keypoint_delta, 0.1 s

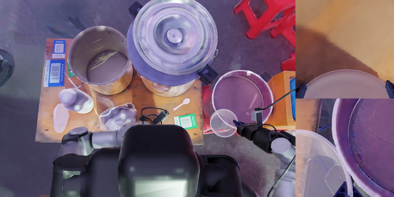R 440 1039 74, -33 78 54, 94 32 12, 3. L 39 1134 60, 25 94 24, 69 0 -72, 91. Camera 1151, 0 98 18, 100 0 0

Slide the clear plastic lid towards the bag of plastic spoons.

R500500500504501501496499500 L497499495499503493492503499
